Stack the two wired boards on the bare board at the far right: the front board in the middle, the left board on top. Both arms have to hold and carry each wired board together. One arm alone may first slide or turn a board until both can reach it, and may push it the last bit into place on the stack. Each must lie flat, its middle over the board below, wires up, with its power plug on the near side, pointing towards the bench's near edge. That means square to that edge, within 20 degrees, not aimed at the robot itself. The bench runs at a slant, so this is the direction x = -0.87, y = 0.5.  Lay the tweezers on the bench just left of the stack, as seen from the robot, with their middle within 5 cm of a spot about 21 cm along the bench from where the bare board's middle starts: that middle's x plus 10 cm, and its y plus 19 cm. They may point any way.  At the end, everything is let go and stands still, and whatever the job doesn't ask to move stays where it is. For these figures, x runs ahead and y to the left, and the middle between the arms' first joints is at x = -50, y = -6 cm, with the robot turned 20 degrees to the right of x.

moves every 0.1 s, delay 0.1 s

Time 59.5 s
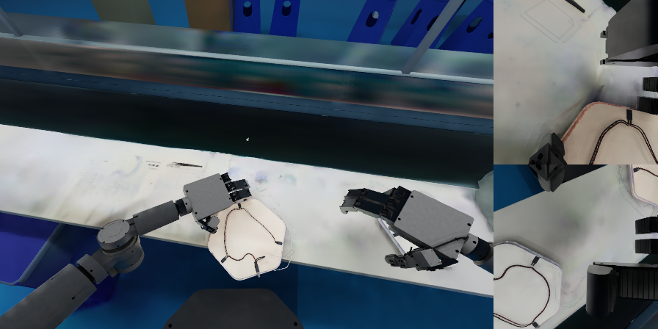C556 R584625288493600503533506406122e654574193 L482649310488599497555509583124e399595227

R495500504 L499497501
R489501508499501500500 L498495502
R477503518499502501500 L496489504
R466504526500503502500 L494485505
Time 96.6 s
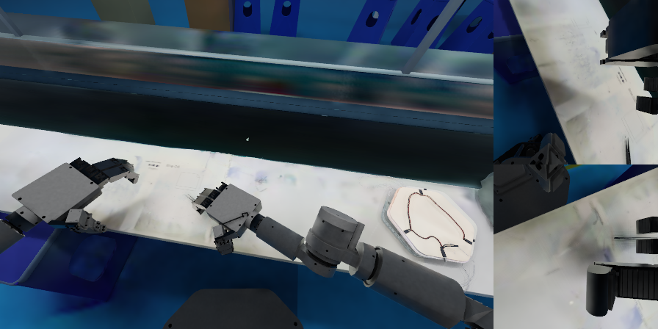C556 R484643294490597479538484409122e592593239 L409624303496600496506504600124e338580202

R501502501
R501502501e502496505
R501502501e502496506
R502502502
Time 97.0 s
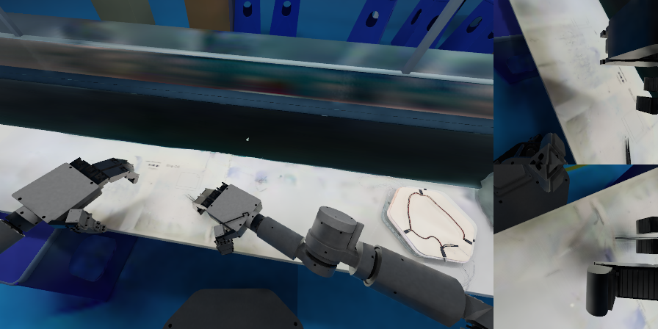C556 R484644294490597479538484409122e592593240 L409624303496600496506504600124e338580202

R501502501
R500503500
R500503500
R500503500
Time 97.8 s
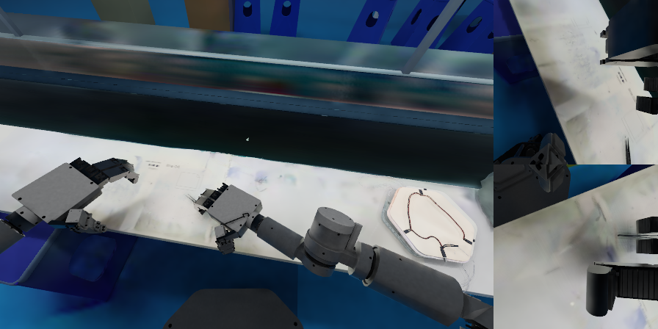C556 R485646294490597480538485409122e592593240 L409624303496600496506504600124e338580202

R500502500
R500502500
R500503499
R500502500
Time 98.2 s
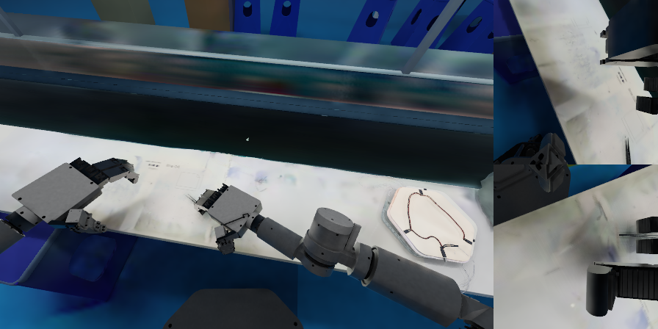C556 R485647294490597479538485409122e591593239 L409624303496600496506504600124e338580202

R500502500
R501503500
R500503500
hold
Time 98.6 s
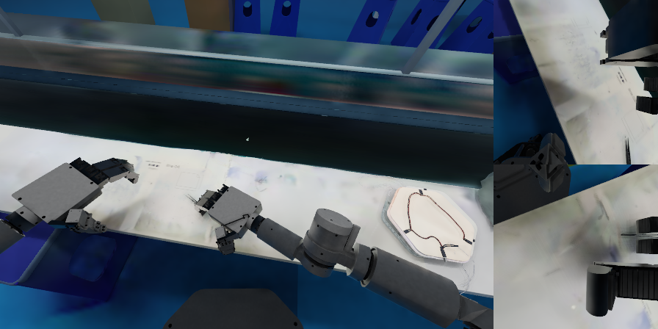C556 R485648294490597479538484409122e591594239 L409624303496600496506504600124e338580202

hold
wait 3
R502500502
R504500504
R506499507499500501500
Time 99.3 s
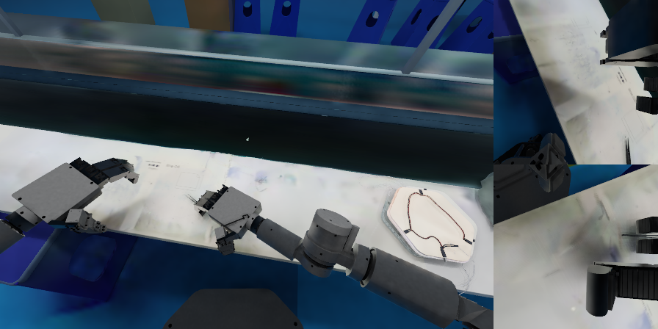C556 R485648295490597480538485409122e591593239 L409624303496600496506504600124e338580202

R509499511
R512500513
R513500513
R516500513
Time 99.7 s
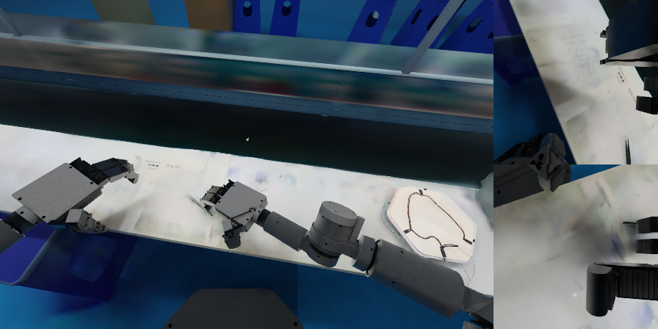C556 R490648300490597479538484409122e594591242 L409624303496600496506504600124e338580202

R518500513
R519500513
R519500513
R520500513
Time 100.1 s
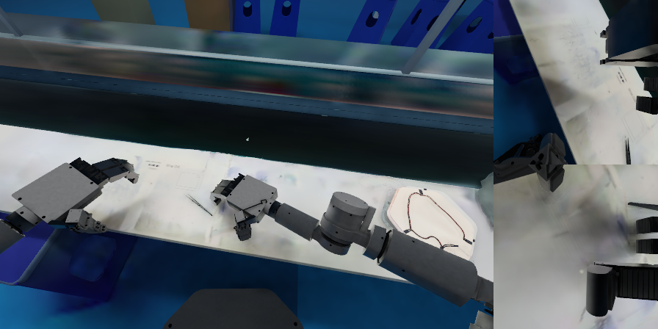C556 R497648305490597479539484409122e599588245 L409624303496600496506504600124e338580202

R520500512
R520500512
R519499512
R520499513
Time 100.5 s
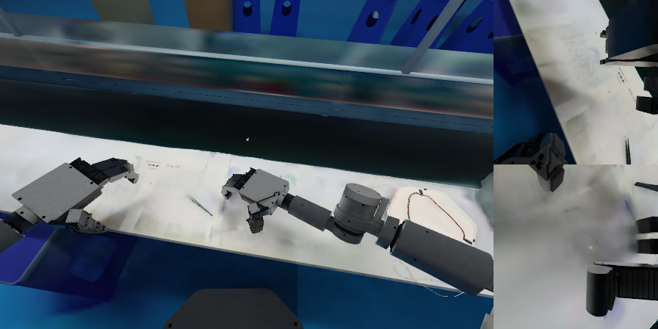C556 R505648310490597479539484409122e603585247 L409624303496600496506504600124e338580202

R520500513
R516500511
R513499509
R507494504e506499500
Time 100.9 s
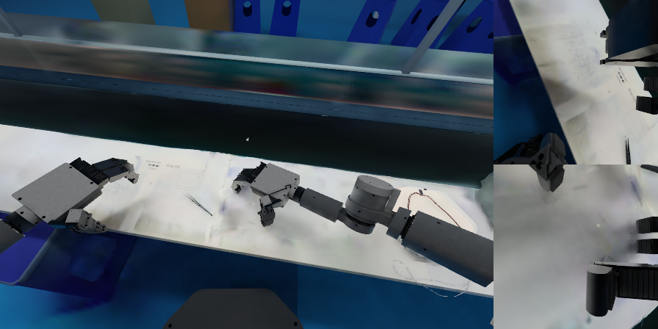C556 R512648315490597479539484409123e606582249 L409624303496600496506504600124e338580202

R503490502e507498500
R502487502
R501483500
R501486500
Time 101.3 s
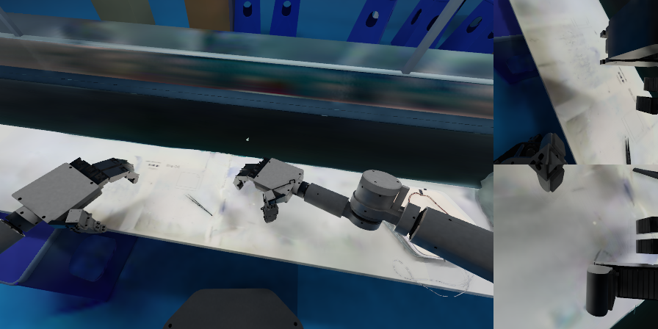C556 R513642316489597479538484409122e609580250 L409624303496600496506504600124e338580202

R500491500
R500496500
hold
hold
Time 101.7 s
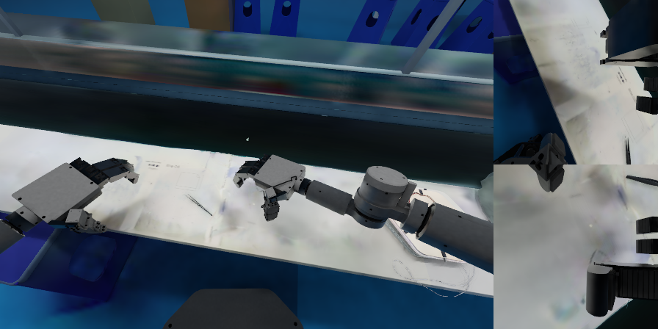C556 R513640316490597479538484409122e611578251 L409624303496600496506504600124e338580202

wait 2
R495501497
R489502494
R477503487
R468504482
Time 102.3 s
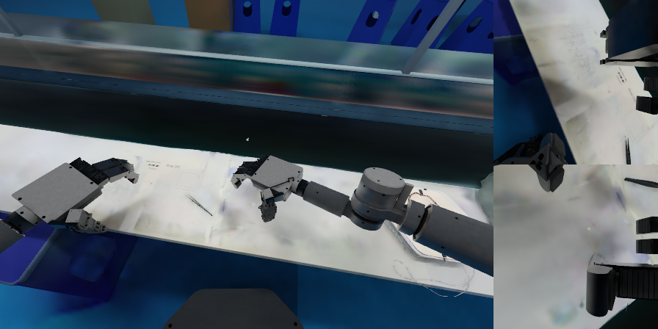C556 R509640313489597479537484409122e608580251 L409624303496600496506504600124e338580202

R463505479
R460505477
R460505477
R461505477
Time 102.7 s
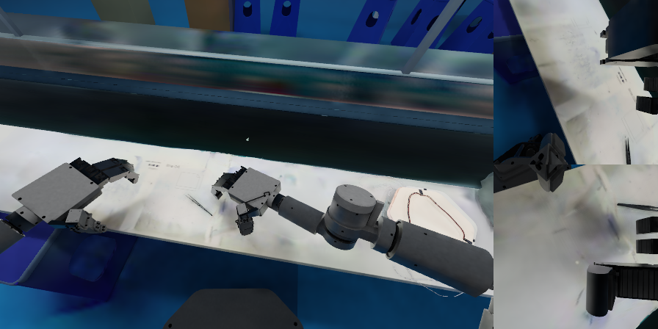C556 R492642303489597478538484409122e598585248 L409624303496600496506504600124e338580202

R467508481
R474510485
R484509491
R493508496e490510488
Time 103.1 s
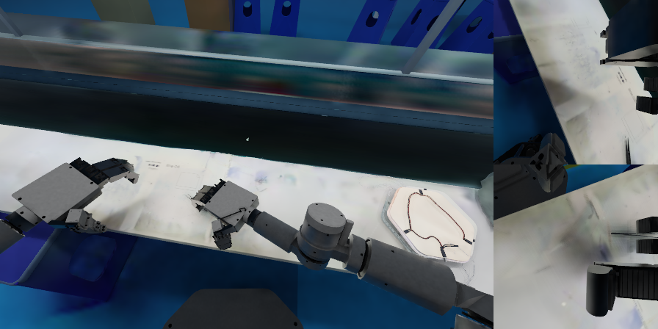C556 R481646296489597478538484409122e589590243 L409624303496600496506504600124e338580202

R498504498e496507491
R498499498
hold
hold
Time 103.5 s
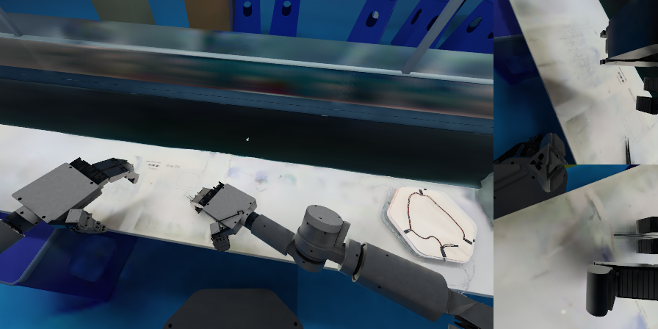C556 R481648296490597478538484409123e587592241 L409624303496600496506504600124e338580202

hold
R499501499
R499501499
R499501499501500500500
R499501498
R499501498
R499502500
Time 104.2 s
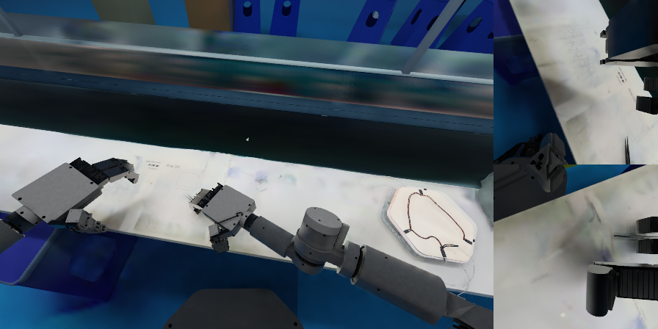C556 R480648295489597479538484409123e586593240 L409624303496600496506504600124e338580202

R500502500
R500502500
R500502500
R500502500
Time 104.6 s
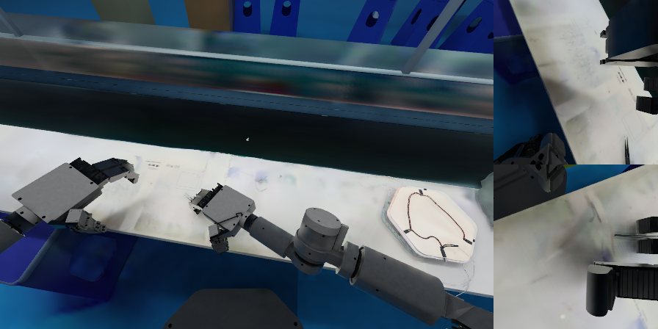C556 R480649296489597479538485409123e586593239 L409624303496600496506504600124e338580202

R500502500
R500502500
R500500500
R500500500
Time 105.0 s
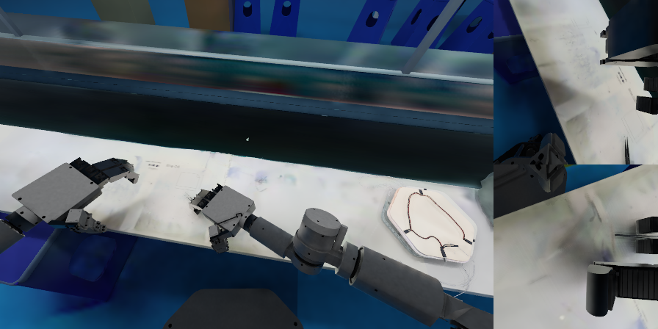C556 R480649296489597480538485409122e586593239 L409624303496600496506504600124e338580202

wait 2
R500499500
R500498500
R500498500
R500500500
R500500500
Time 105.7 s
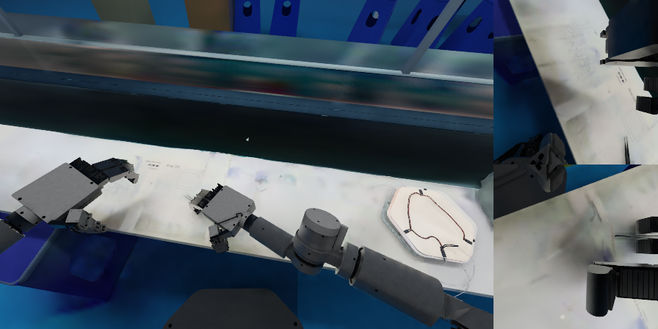C556 R480649296490597480538485409122e586593239 L409624303496600496506504600124e338580202

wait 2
R500499500
R500498500
R500497500
R500497500
R500498500
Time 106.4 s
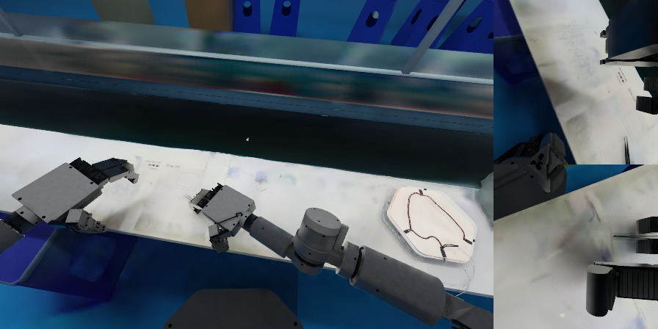C556 R480648296490597480538485409122e586593239 L409624303496600496506504600124e338580202

R500498500
R500497500
hold
R500498500
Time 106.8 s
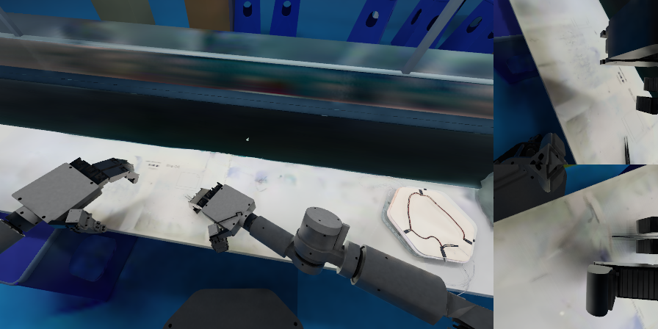C556 R480647296490597480538485409122e587593240 L409624303496600496506504600124e338580202

R500498500
R500498500
R500498500
R500497500
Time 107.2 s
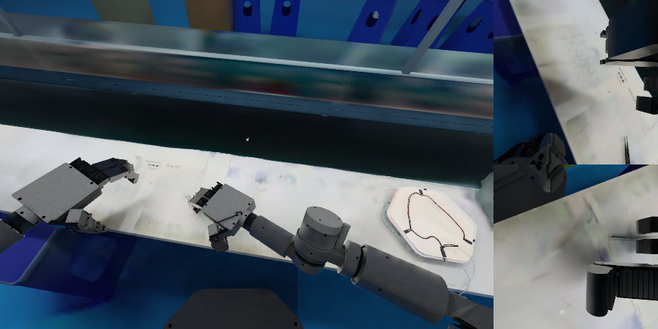C556 R480646296490597480538485409122e587592240 L409624303496600496506504600124e338580202

R499497500
hold
R499499499
R499500498
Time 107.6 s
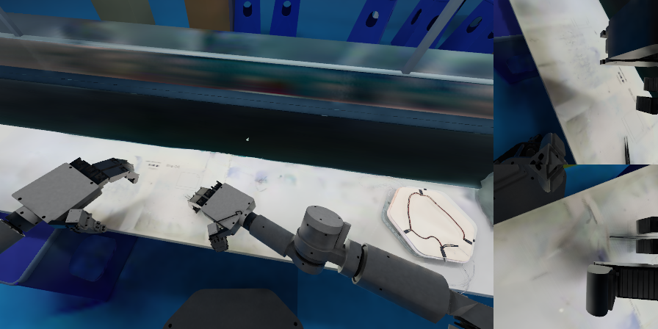C556 R480646296490597480538485409122e587592241 L409624303496600496506504600124e338580202

R499500498
R499499498
R499499498
R499499498
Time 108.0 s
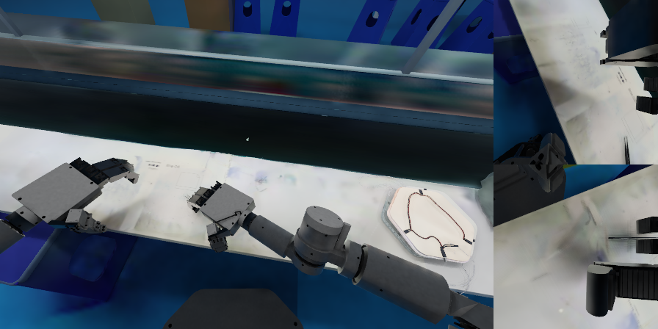C556 R480645295489597480538485409122e587592241 L409624303496600496506504600124e338580202

R499500498
hold
R499500498
R498500498
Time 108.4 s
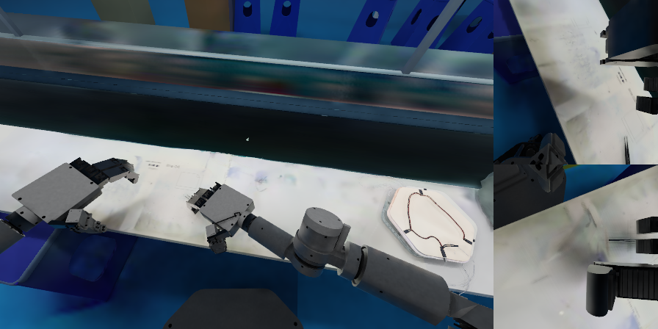C556 R479645295489597479538485409122e587592240 L409624303496600496506504600124e338580202

R498500498
R499500498
R499500498
R498500498
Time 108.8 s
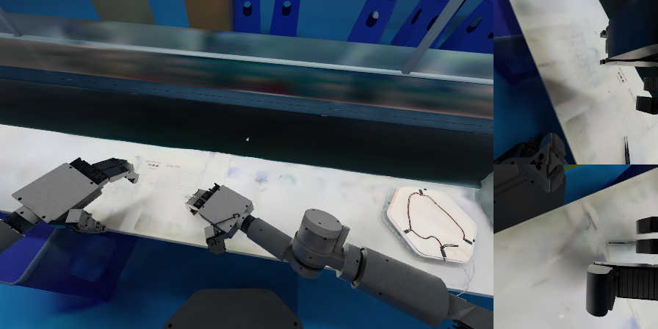C556 R479645294489597479538485409122e586593240 L409624303496600496506504600124e338580202

R499500498
R499501499
R499501499
R499502498
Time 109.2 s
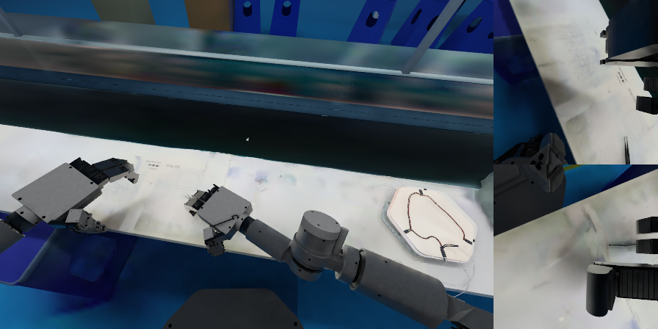C556 R478645293489597479538485409122e586593239 L409624303496600496506504600124e338580202

R499502499
R500502499
R500502500
hold
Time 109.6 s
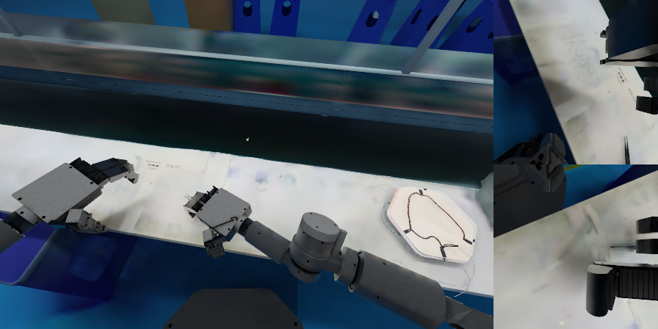C556 R478646292489597479538485409122e585594239 L409624303496600496506504600124e338580202

R500501500
R500502500
hold
R500502499
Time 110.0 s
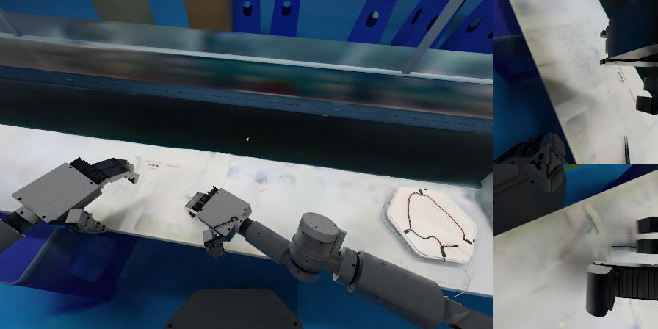C556 R478647292489597479538485409122e585594238 L409624303496600496506504600124e338580202

R500503499
R500500500
R500500500
hold
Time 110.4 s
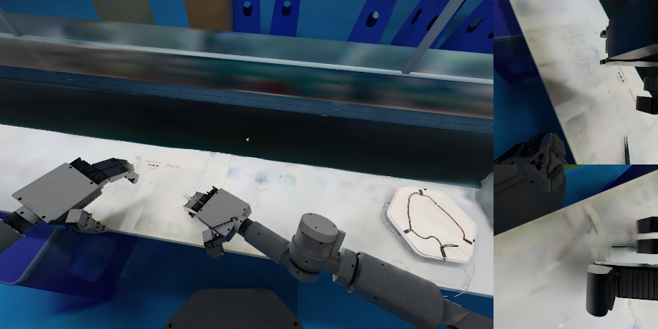C556 R477647292489597479538485409123e585594238 L409624303496600496506504600124e338580202

hold
R502500499
R504501498
R509501495
R512501493
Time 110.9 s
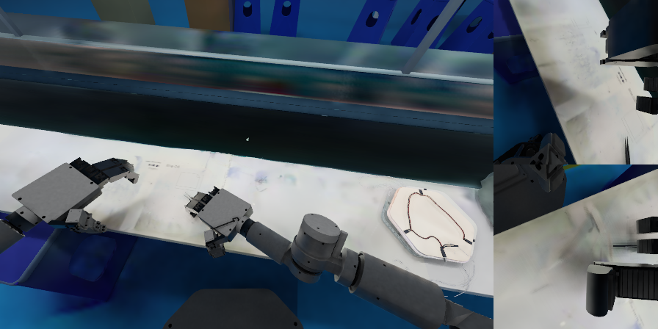C556 R480647292489597480538485409123e587595237 L409624303496600496506504600124e338580202

R514502493
R516502492
R520502492
R522501492
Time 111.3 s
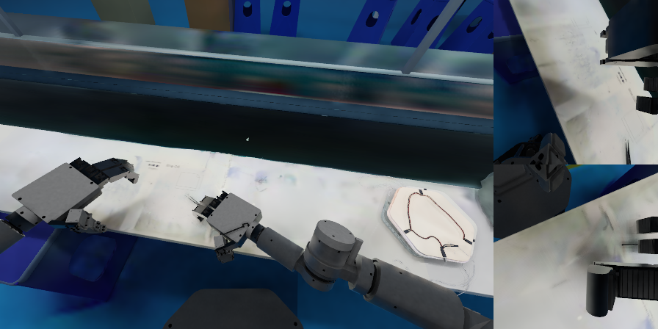C556 R486648289489597480538485409124e595596235 L409624303496600496506504600124e338580202

R523501492
R524501492
R524501493
R525501492
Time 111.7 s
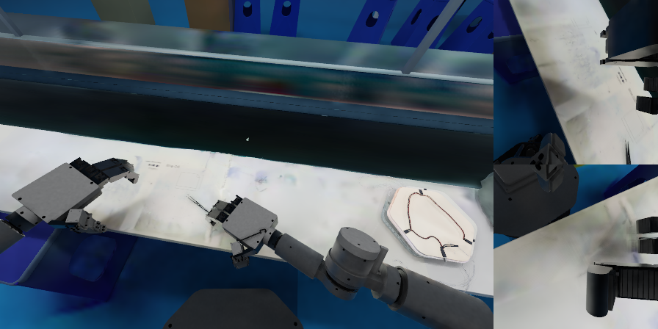C556 R496648286489597480538485409124e605597232 L409624303496600496506504600124e338580202

R524500492
R524500492
R525501492
R525502492
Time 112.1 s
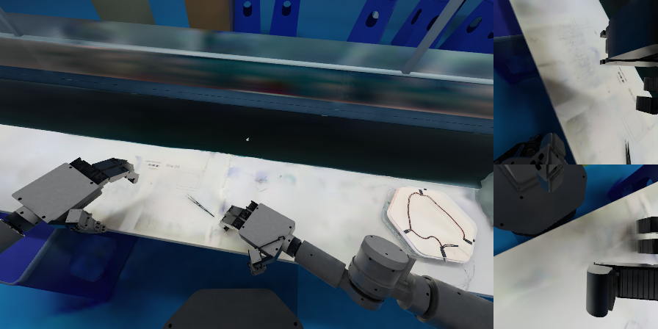C556 R507648282490597480538485409124e615596229 L409624303496600496506504600124e338580202

R524501493
R525501492
R525501492
R524500492
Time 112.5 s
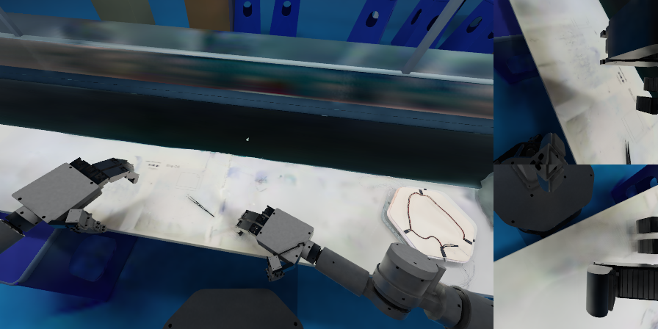C556 R517648279490597480538485409124e624595224 L409624303496600496506504600124e338580202

R521500493
R518500494
R511496496
R504491498
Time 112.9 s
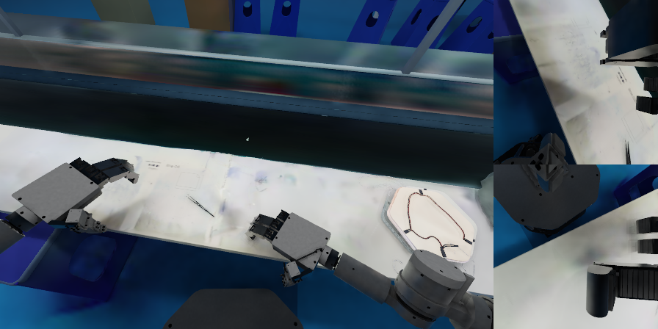C556 R525647277490597480538485409124e630592221 L409624303496600496506504600124e338580202

R501485500
R501481500
R500485500
R500491501
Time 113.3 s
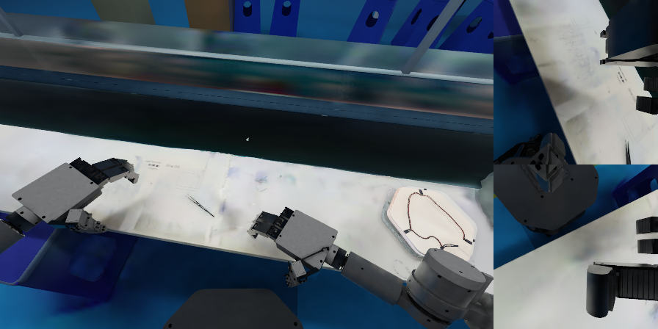C556 R525641276489597480538485409124e633590223 L409624303496600496506504600124e338580202

R500496501
hold
hold
hold
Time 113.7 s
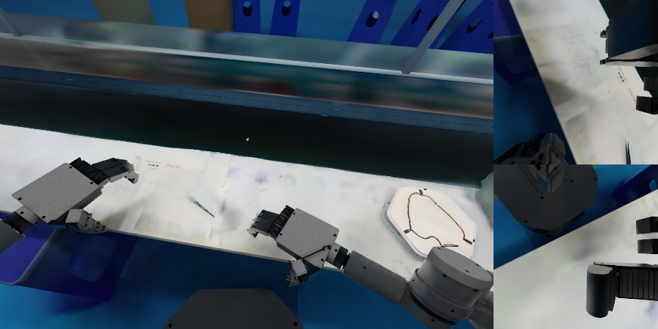C556 R525640277489597480538485409124e632589224 L409624303496600496506504600124e338580202

R492500501
R484500503
R467501507
R453502509
R446500510
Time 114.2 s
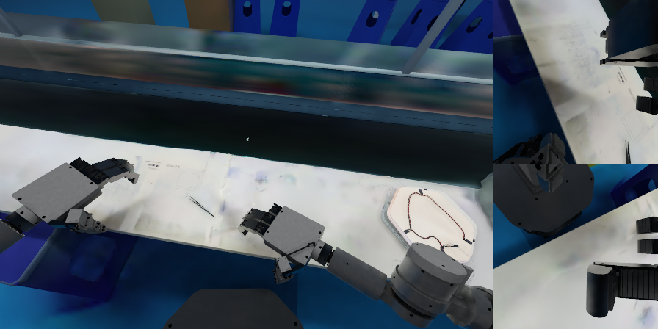C556 R512641279490597480538485409124e622592229 L409624303496600496506504600124e338580202

R446500511
R445501511
R446502510
R460506508499500500500
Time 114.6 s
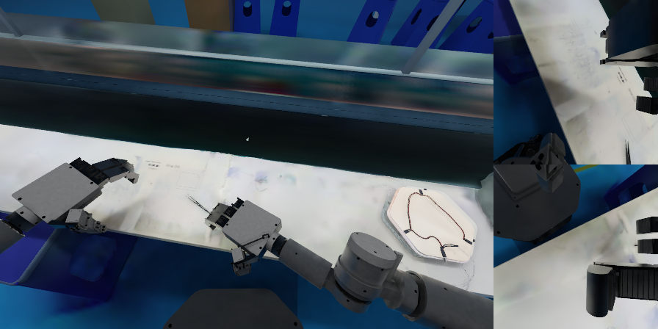C556 R489642283489597479538484409123e602596234 L409624303496600496506504600124e338580202

R475510505
R487513502e481508489
R496514500e489509486
R500510500
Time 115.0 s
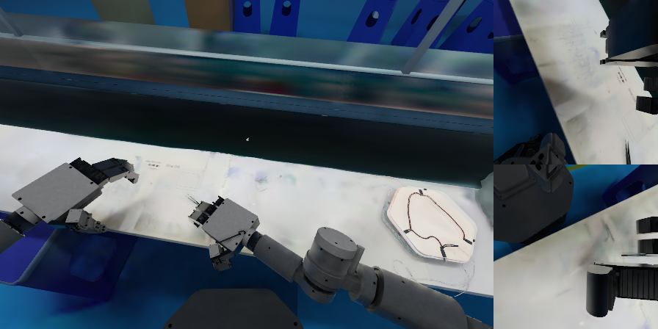C556 R483647284490597479538484409123e592598233 L409624303496600496506504600124e338580202

R503506504
R505503507
R506501510
R506500511
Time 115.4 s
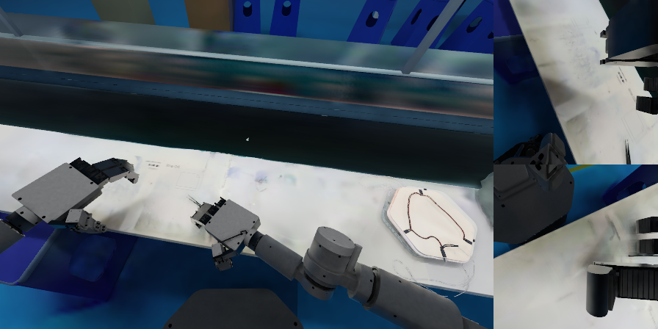C556 R484649286490597478538484409123e592598233 L409624303496600496506504600124e338580202

R506500512
R504500514
R503500514
R501500514
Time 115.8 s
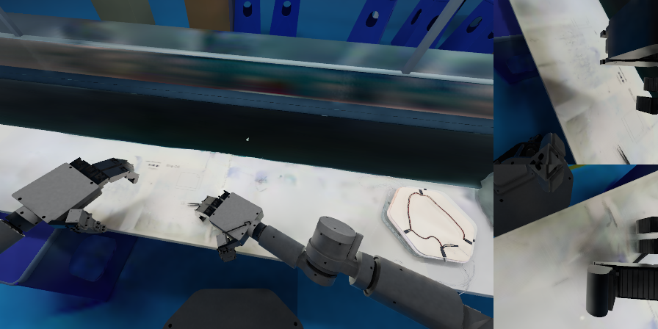C556 R486649292490597478538484409123e592595237 L409624303496600496506504600124e338580202

R499499514
R498499513
R497500511
R497497506
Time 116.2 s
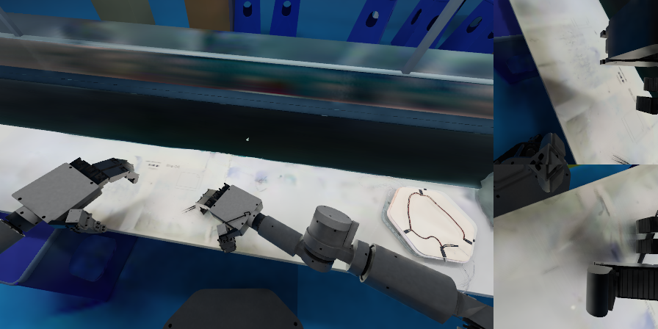C556 R485649297489597478538483409122e591592240 L409624303496600496506504600124e338580202

R499493503
R500488501
R500482499501500499500
R492485505504500495500
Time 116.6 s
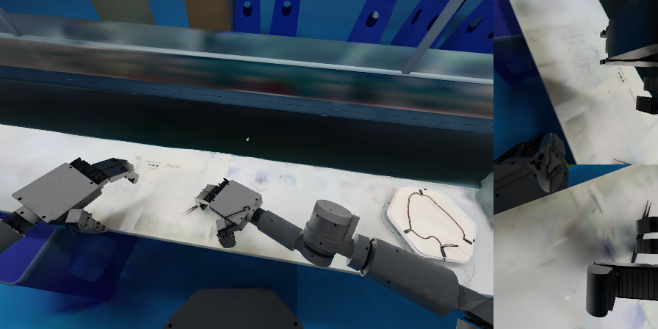C556 R485644298490597479538484409122e588590243 L409624303496600496506504600124e338580202

R483490512506500491500
R474495518509500486500
R466497523511500483500
R475500517508500488500
